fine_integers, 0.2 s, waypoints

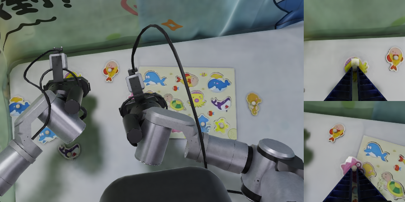R 413 -19 49, 60 10 -79, 16 -99 0, 11. L 497 172 53, 62 -1 -79, -3 -100 0, 11. Camera 123 -13 1134, 24 -4 -97, -15 -99 0
41285,-1947,4885,-29139,-2359,-9909,1122,49688,17165,5313,29647,-414,10227,1137

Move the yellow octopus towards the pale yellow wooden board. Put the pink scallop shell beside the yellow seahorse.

41830,-12867,5253,-29068,-2587,-10010,0,41160,11503,5447,29440,-1302,10147,0
